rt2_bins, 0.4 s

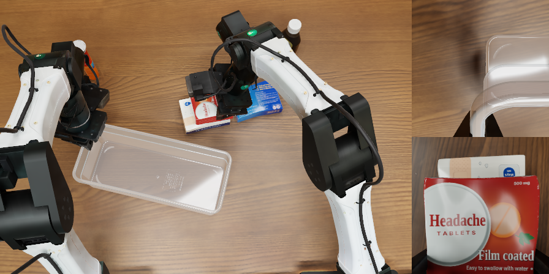R 407 2 60, -9 37 -92, 98 18 -2, 67. L 313 287 89, -19 4 -98, -27 -96 1, 9. Camera 28 37 923, 33 -1 -94, -3 -100 0

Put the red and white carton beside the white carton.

0 128 128 128 128 128 128 88 128 128 128 128 128 128 255
